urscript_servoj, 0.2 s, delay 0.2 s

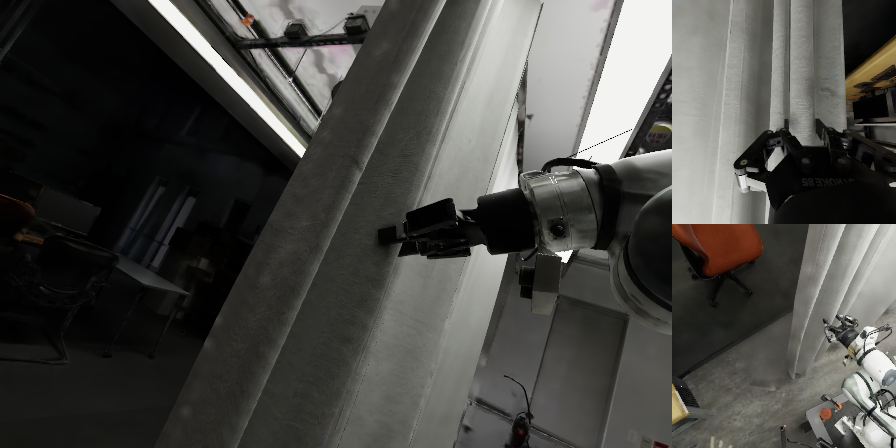R joints 5 -49 3 -160 4 174 -2, 477 68 559, 89 11 -45, -13 99 -1, 49. Camera 247 456 462, 64 -74 20, -74 -54 39
servoj([0.0959, -0.8586, 0.0572, -2.7921, 0.0779, 3.0387, -0.0349])
rq_move(113)

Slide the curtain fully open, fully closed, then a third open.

servoj([0.1384, -0.8548, -0.0284, -2.8122, 0.0747, 3.0984, -0.0918])
rq_move(228)
